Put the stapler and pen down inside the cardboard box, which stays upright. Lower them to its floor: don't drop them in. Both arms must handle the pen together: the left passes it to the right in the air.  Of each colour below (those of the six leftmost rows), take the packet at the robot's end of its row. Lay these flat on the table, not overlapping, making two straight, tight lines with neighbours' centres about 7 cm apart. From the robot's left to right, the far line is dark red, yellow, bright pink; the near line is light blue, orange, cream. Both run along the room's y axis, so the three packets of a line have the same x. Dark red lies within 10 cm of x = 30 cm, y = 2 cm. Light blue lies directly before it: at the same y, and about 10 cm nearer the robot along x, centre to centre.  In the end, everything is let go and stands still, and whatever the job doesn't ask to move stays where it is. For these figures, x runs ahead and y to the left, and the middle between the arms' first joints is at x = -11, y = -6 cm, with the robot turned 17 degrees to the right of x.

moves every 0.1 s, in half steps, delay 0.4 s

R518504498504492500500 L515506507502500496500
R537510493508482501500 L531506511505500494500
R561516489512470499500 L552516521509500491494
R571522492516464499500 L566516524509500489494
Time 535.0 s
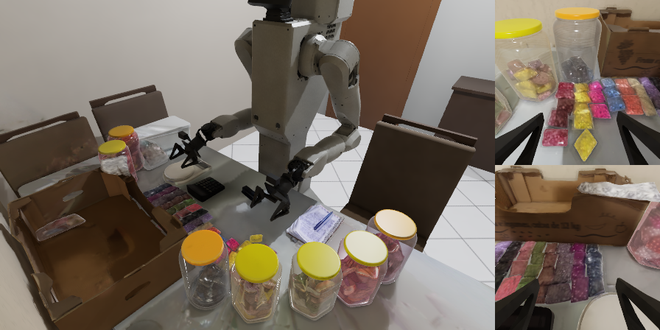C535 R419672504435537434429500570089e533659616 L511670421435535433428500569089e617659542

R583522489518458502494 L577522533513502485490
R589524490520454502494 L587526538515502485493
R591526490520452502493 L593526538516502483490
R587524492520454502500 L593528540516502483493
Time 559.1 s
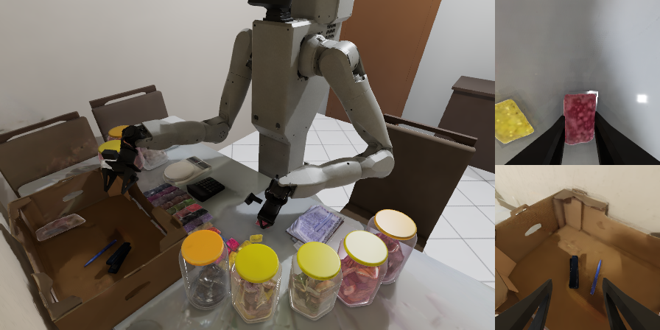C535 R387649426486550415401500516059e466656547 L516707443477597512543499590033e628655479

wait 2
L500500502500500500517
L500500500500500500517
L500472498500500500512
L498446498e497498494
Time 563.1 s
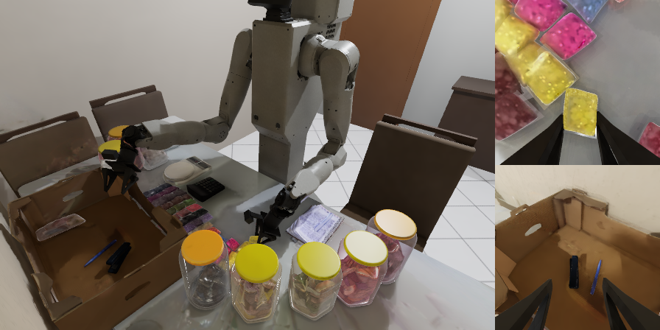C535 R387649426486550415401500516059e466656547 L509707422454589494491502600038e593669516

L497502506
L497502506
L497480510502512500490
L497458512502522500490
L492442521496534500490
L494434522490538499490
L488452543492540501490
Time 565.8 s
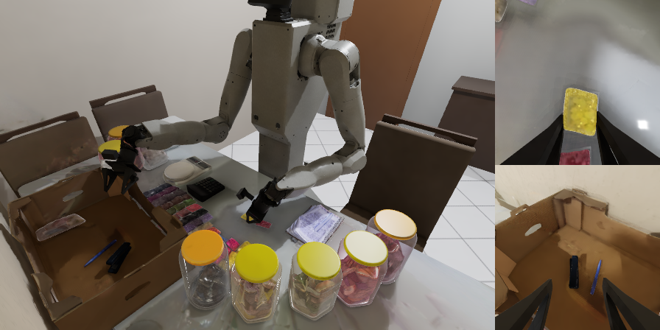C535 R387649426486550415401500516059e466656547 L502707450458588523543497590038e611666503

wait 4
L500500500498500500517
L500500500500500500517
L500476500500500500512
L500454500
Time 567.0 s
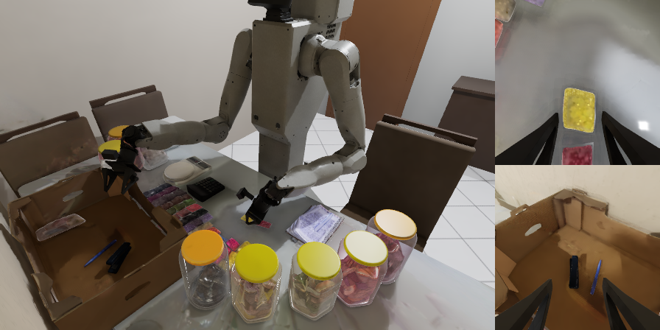C535 R387649426486550415401500516059e466656547 L502702450458588522542498591053e610665499

L442508386491540489500e429464345
L439512392491542489500e427456347
L448512401493538489500e438452362
L461512400491532489500e445452377
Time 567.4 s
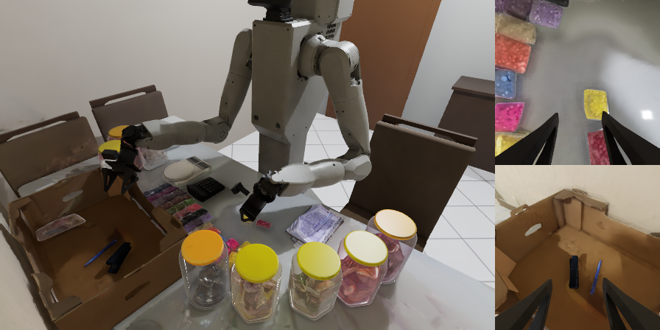C535 R387649426486550415401500516059e466656547 L497695441463590523553500585053e608663484

L469506415491524491500e459456400
L477504438492518495500e470464425
L489500465496508498500
L501500488
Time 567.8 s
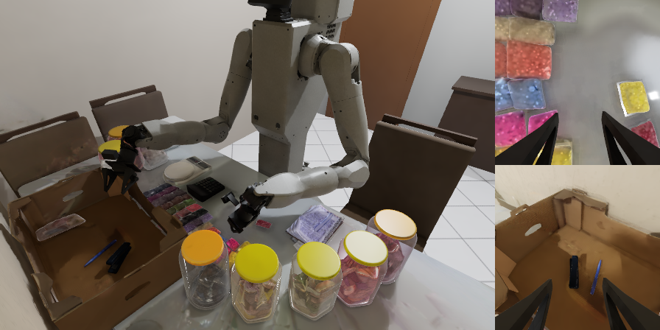C535 R387649426486550415401500516059e466656547 L489698430472592527568499573053e599659467

L504504502
L501504506
L501504506
L502502504
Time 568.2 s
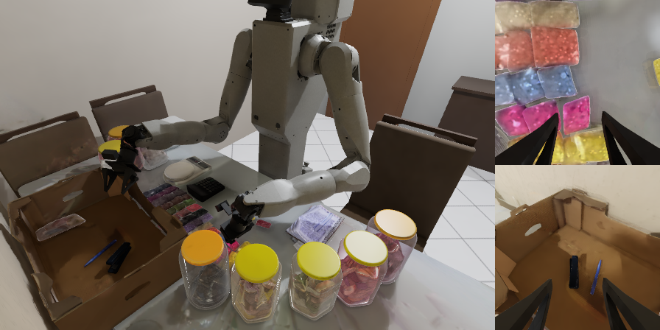C535 R387649426486550415401500516059e466656547 L485698419477594525574500567053e594654455

L500502504
hold
hold
hold
hold
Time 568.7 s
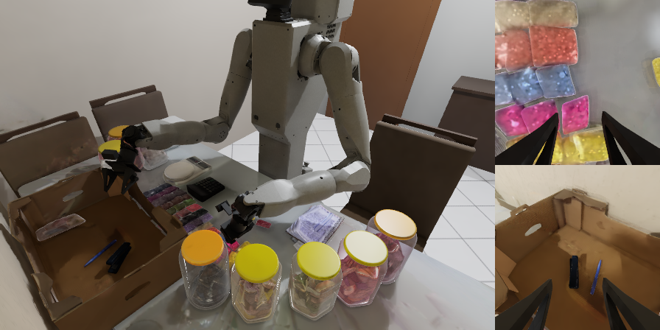C535 R387649426486550415401500516059e466656547 L486699420478594526574500567053e594654455

L502508498
L504516498
L504522498
L504526498e513490487
L502526500e514488483
L506522495
L506516482
L503524488
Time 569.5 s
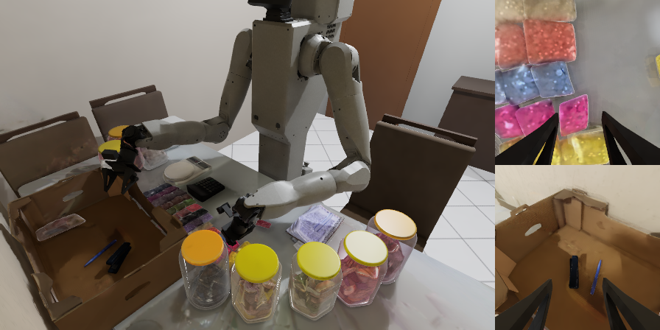C535 R387649426486550415401500516059e466656547 L486702421477594527575499566053e595653455

L503520494498498500466
L504518496498498498466e507492491
L512516501500500496479e509492489
L514516503
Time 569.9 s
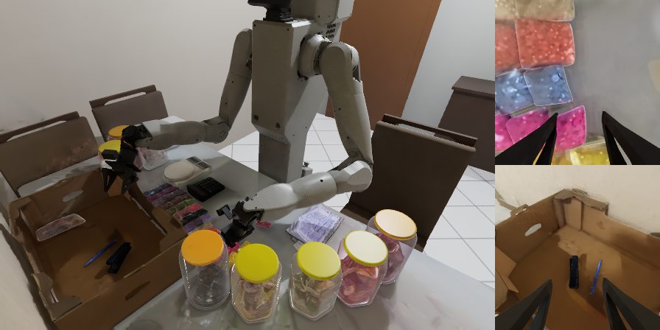C535 R387649426486550415401500516059e466656547 L486705420477593527575500566053e596652453

L514516499
L512516501
L512514501
L512514501
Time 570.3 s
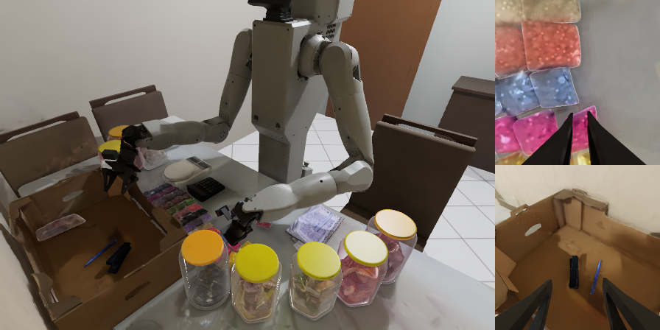C535 R387649426486550415401500516059e466656547 L484705420475593526575502566017e596652452

L512514501
L510514501
L513510511
L516508523
L516492521500498496509
L513478513502500496509
L510474497500500498530e514482475
L506472482498500502526e515478471
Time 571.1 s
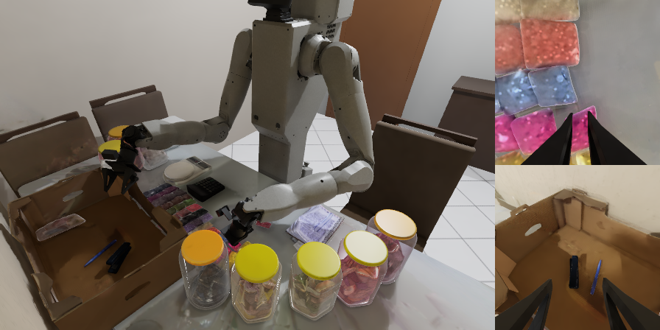C535 R387649426486550415401500516059e466656547 L485705421475593525575502566018e597652452

L504478478498500502515
L497484484
L492490495
L494492499
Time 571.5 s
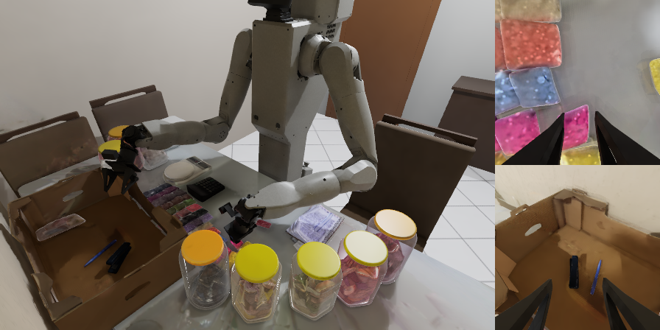C535 R387649426486550415401500516059e466656547 L489704424479594528575497566042e599651452

L494494499
L496494500
L496496500
hold
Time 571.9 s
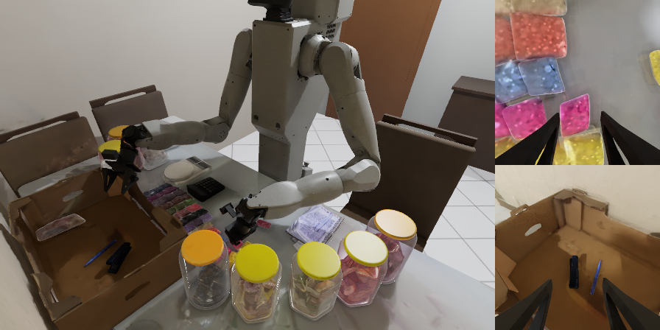C535 R387649426486550415401500516059e466656547 L489702421478594527574498567050e600649449

hold
hold
L498504498500496500500
L496508496500494500500
L498514496
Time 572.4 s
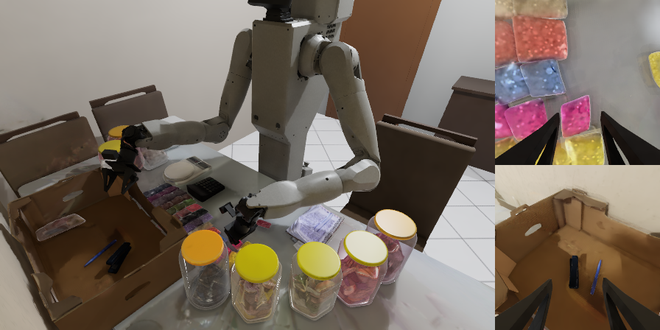C535 R387649426486550415401500516059e466656547 L489702421478594527574499567050e600649449

L500518498
L500522500
L500522500e502496496
L500522504e502496496
L504520500
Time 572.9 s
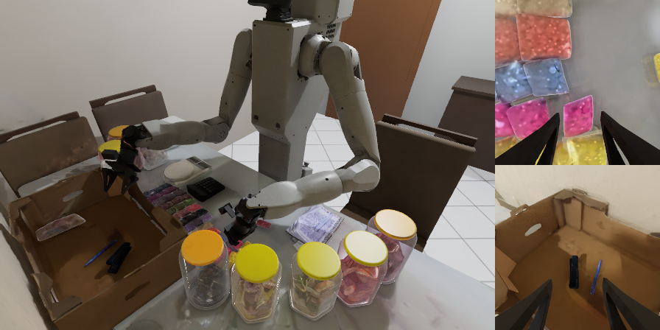C535 R387649426486550415401500516059e466656547 L488703420477594525573499568050e600649449

L505510492498500500469
L503508494498498500469
L506506497500500498481
L504504498500500498485
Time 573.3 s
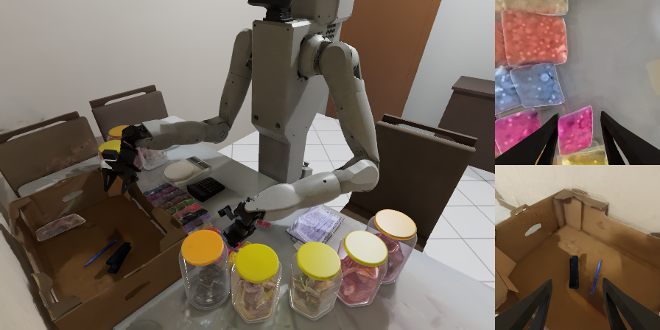C535 R387649426486550415401500516059e466656547 L487707422477594527573498568050e599650450

L504504498500500498485
L506504499500500498485
L504504498
L502502498
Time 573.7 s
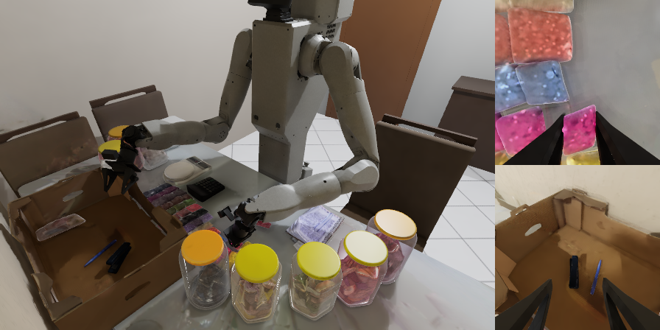C535 R387649426486550415401500516059e466656547 L487707421476594526573500568035e599649449

hold
L502502498
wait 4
L502478502500496500490
L499452506500490500490
L494442544500484500490
L481440579500482504490
L476464614502484504490
